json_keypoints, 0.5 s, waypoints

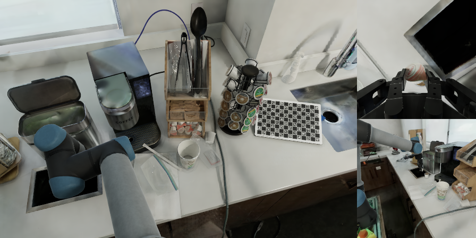R 575 208 111, 10 -14 -99, 66 75 -4, 29. Camera 142 -1 912, 57 -15 -80, -27 -96 -1
{"arm": {"points": [563.7, 225.1, 228.8, 559.2, 189.8, 111.6, 591.8, 226.9, 109.6]}}

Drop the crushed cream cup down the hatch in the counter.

{"arm": {"points": [600.2, 299.6, 157.5, 595.8, 289.7, 37.5, 605.6, 307.1, 37.4]}}
